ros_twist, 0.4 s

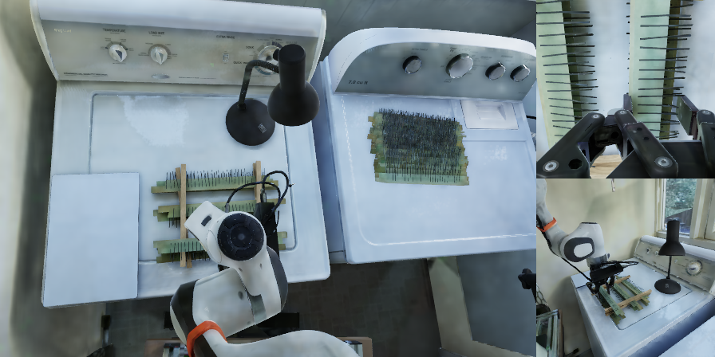R 331 159 39, 3 0 -100, -99 -11 -3, 47. Camera 278 222 875, 26 -20 -95, 2 -98 21

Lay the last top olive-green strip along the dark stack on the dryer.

twist: {linear: {x: 0.001, y: -0.003, z: 0.052}, angular: {x: 0.00, y: 0.00, z: 0.01}}
gripper: {position: 0.007}
